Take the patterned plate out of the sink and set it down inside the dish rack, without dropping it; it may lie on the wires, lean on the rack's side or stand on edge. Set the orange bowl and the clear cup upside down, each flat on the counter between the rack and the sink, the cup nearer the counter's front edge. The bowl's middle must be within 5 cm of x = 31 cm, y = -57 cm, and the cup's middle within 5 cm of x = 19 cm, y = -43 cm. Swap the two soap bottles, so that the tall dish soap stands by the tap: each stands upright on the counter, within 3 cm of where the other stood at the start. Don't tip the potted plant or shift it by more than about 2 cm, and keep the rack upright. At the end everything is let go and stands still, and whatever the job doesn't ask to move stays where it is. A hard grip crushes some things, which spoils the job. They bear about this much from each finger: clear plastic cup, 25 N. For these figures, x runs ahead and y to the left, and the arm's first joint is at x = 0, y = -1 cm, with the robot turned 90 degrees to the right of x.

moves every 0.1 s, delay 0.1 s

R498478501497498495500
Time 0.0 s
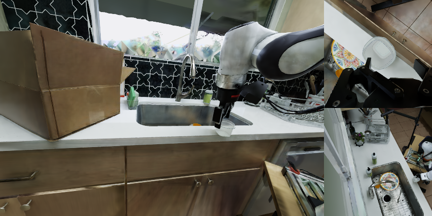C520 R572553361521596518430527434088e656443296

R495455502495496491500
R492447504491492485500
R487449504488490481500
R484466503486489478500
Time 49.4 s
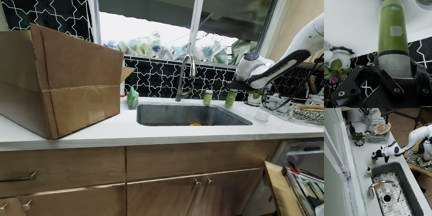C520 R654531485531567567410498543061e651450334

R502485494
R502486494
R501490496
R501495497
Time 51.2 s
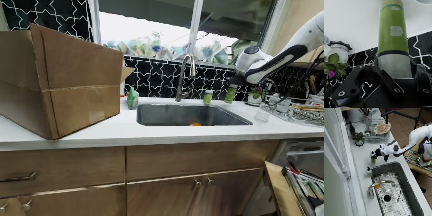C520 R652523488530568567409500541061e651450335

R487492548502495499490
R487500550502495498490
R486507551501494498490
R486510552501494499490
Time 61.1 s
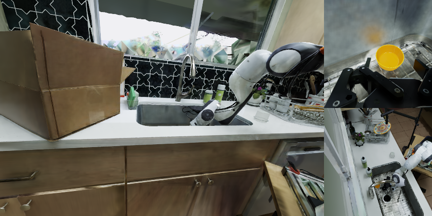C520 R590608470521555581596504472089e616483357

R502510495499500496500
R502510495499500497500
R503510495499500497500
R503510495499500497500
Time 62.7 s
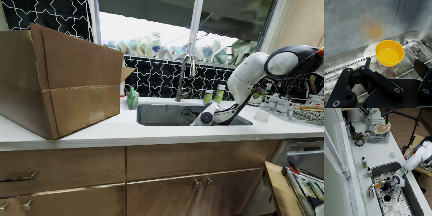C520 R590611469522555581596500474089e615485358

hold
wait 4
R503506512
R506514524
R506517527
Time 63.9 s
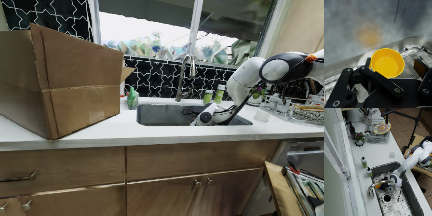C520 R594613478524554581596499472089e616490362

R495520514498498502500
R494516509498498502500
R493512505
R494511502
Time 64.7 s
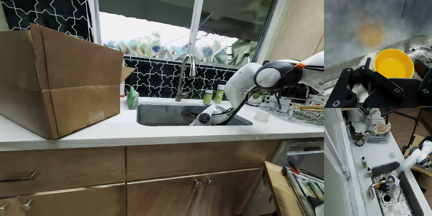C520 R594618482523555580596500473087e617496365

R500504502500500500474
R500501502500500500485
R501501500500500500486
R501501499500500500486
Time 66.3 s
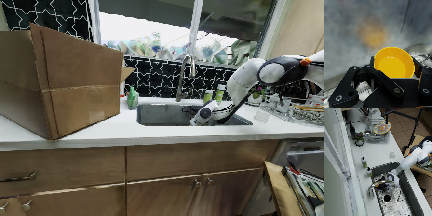C520 R593610483522556580596501474075e618491364

R501494497
R502497499
hold
R501501502
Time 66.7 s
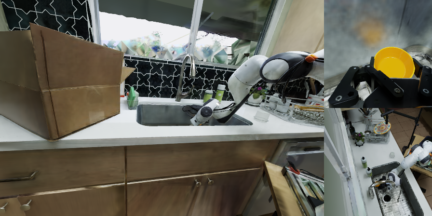C520 R593608482521556580596501474075e618488363

R500501503
R500501503
R499501502
R499502502
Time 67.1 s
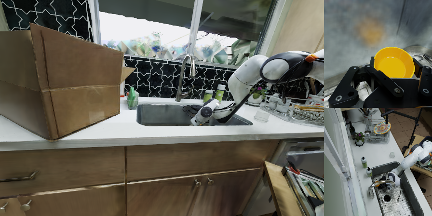C520 R594608482522556580596500473075e618488362

R499502502
R499502502
R499502502
R503489498503504503490
R507476494506508507490
R512467488509513512490
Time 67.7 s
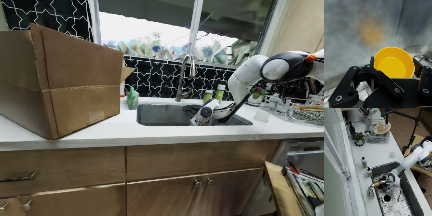C520 R594607482523555580596501472075e618488362

R516461481511516515490
R520459476513518517490
R522460474514518518490
R523463473515518519490
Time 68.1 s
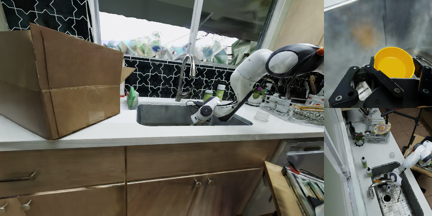C520 R598598480529549582589517458075e618482358

R524465473515517519490
R523466474516517519490
R523466476516516518490
R522466477517515518490
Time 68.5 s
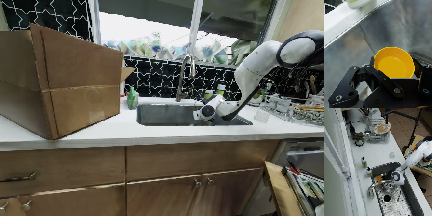C520 R604590475537542583575539447075e619475353

R521467477518515518490
R521468478518515519490
R521469478518515519490
R521469479519514519490
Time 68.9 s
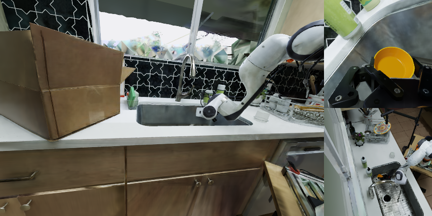C520 R610582470544534583558559445075e620470349

R521469480519514518490
R520469482520514518490
R519470483520514518490
R519470485520513518490
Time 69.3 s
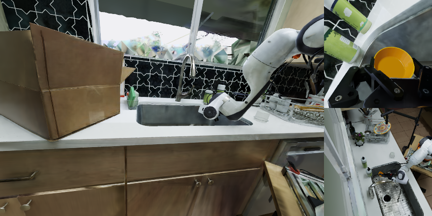C520 R616574466552526581539578450075e621467345

R518471486521512518490
R518471488521512518490
R518471490522512517490
R518471493522512517490
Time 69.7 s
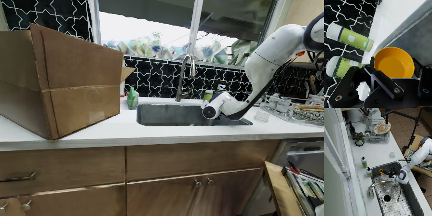C520 R622567463560518578520591464075e622465343

R517472495522511517490
R517474498522511517490
R516474500523511517490
R515476504523511517490
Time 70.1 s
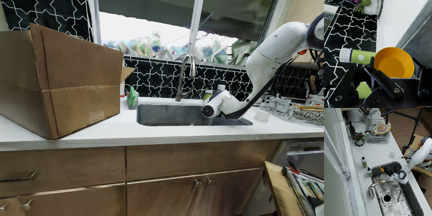C520 R628560461568512573502598483075e622464342

R514477506523511517490
R515480508523511517490
R515482510523512517490
R517485510523512517490
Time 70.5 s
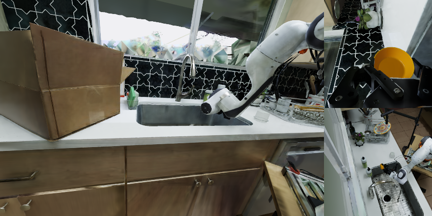C520 R634554461575508566485599505075e622464342

R517488511523512517490
R519492511523511516490
R520493511523511516490
R521495509523511516490
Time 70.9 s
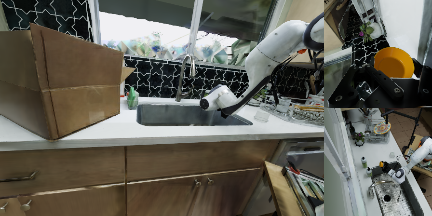C520 R640550462582508557472592528075e623464343

R521495508523512516490
R521495506524512516490
R521496506524512515490
R522497505524511515490
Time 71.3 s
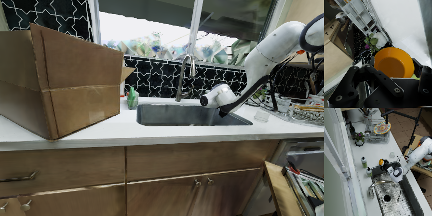C520 R647549462587510548463578551075e623465345

R523497504524511514490
R524498503524512514490
R524498503524512514490
R524500503525512513490
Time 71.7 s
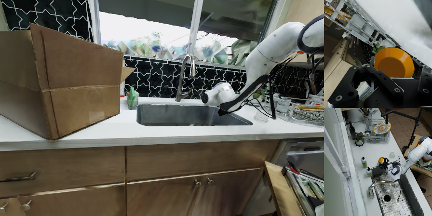C520 R654549461591513539461559571075e625465346

R525501503525513512490
R526503502525513512490
R526505502525513511490
R528508502525513511490
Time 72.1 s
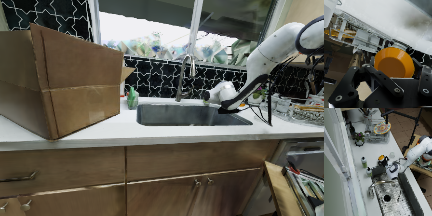C520 R662550459594517530466536587075e626466348

R528510503524512510490
R520508505519509507490
R516511507515506505490
R512513508512505505490
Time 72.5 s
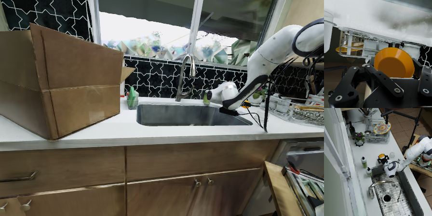C520 R670552457596519522475515596075e628467350

R511514509511504504490
R510513510509503504490
R509511511508502504490
R506508512506500503490
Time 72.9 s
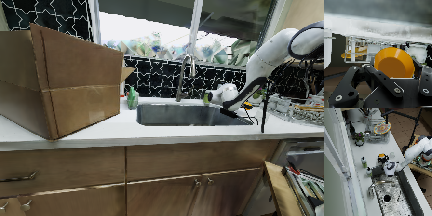C520 R674555456596519518480506598075e628468352

R504508512505499503490
R504509512504499503490
R504511512504499503490
R505512512504499503490
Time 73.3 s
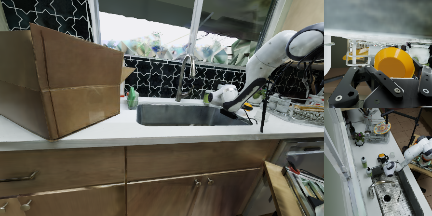C520 R675557456597520517482504598075e628469353

R504510512503499503514
R502507512503498503514
R501505513503498503514
R500503512503498503506
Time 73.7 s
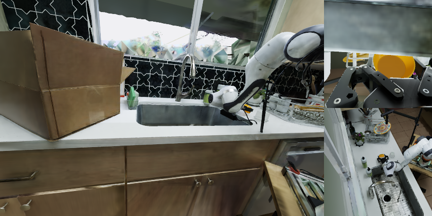C520 R676559456597520517482503598086e628470353

R500503512503498502500
R501503512503498502500
R501503510502499502500
R501502508
